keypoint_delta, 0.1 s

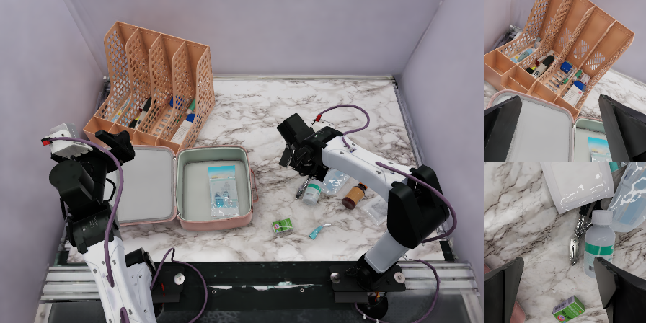R 185 862 478, 19 87 46, 91 1 -41, 78. L -315 657 436, -13 6 99, 91 -40 14, 89. Camera 968, 1 87 50, 100 -1 0

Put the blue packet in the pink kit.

R528504509526491515508493499 L500500500
